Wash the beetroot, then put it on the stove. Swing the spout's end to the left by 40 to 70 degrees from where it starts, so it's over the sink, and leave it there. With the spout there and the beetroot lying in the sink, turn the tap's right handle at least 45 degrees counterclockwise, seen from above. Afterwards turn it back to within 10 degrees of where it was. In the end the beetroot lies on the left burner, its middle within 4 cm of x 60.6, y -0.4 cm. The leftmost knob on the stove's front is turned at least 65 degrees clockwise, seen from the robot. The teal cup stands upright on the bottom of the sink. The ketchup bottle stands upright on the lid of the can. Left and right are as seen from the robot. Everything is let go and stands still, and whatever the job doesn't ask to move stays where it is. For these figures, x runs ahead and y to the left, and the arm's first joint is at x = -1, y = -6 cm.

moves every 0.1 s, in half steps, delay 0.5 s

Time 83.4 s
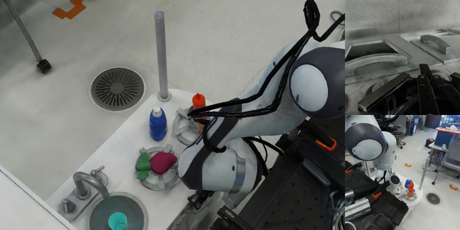C558 R515800358474594477440466428000e569637351

R516498488493492496500
R522498485491492494500
R518494488493494494500
R510492492495496497500
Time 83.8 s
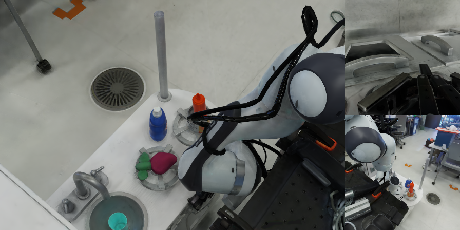C558 R515801358474594477440466427000e569639350

R503488495
R501488496
R501488496
R501488496
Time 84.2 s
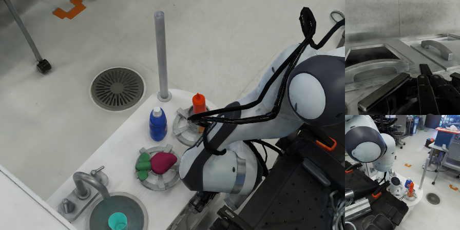C558 R517802357476594474442465427000e568639349

R503488497
R503490497
R505492495
R505496495
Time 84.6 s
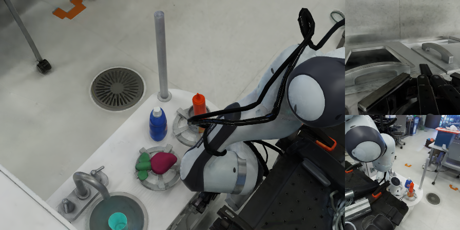C558 R517802357476594474442465426000e568639349

R505498495
R503498497
hold
hold
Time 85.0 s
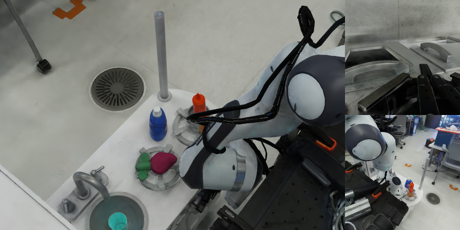C558 R517801357477593473442464427000e568638349

hold
hold
hold
R508498494497498495500
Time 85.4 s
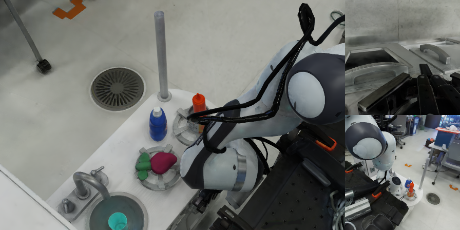C558 R518801356477593472443464426000e568637350

R516494488492496490500
R514478487492494490520
R507462489494496490520
R499446489496496493518
R497436489495498495508
R495430488495498497540
